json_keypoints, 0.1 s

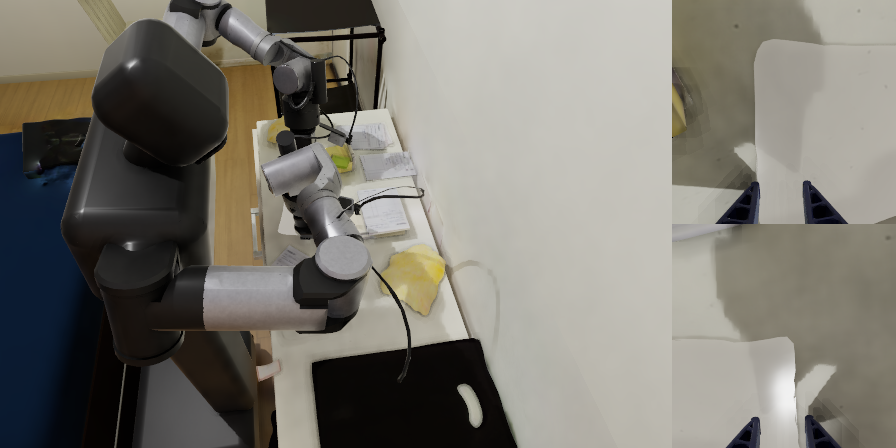R 257 95 16, 13 21 -97, -17 -96 -23, 24. L 264 257 17, 2 -37 -93, -21 -91 36, 24. Camera 222 -541 879, 9 60 -80, 99 -15 0
{"right": {"points": [241.1, 69.8, 132.0, 260.8, 115.8, 20.7, 253.3, 73.3, 10.6]}, "left": {"points": [261.7, 301.3, 128.8, 259.4, 237.0, 25.1, 268.6, 277.3, 9.3]}}

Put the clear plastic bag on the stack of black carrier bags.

{"right": {"points": [233.2, 69.2, 132.8, 251.8, 114.4, 21.0, 244.3, 71.4, 11.3]}, "left": {"points": [267.3, 299.5, 124.7, 265.3, 235.1, 21.0, 274.7, 276.0, 5.2]}}
